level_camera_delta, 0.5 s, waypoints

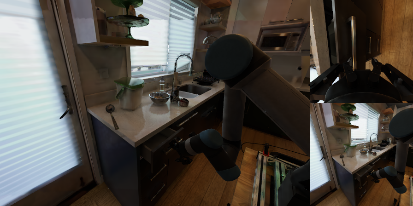R 114 518 534, -41 77 50, 57 64 -52, 64. Camera 432, 1 37 93, 100 -2 0

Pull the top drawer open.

R528503474496503491501
